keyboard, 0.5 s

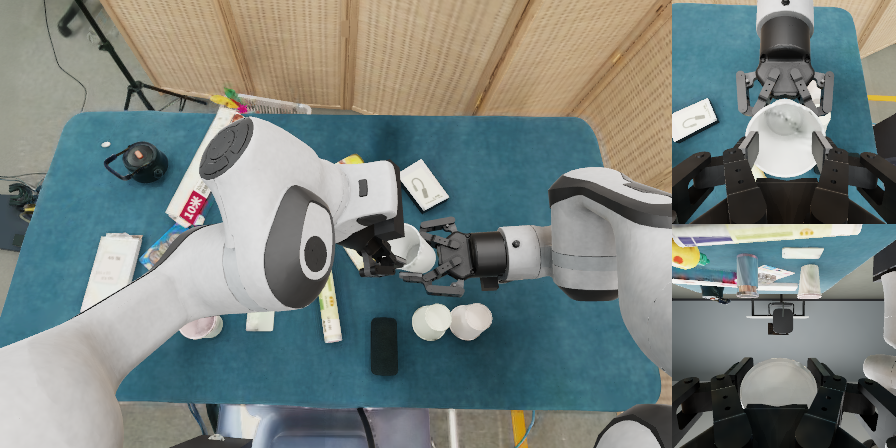R 120 648 196, -98 17 0, 0 0 -100, 50. L 89 567 196, 58 81 0, 1 0 -100, 48. Camera 865, 0 93 37, 100 0 0

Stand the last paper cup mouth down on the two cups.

R> a1 r1 w1 x1 L> d1 r1 s1 x29
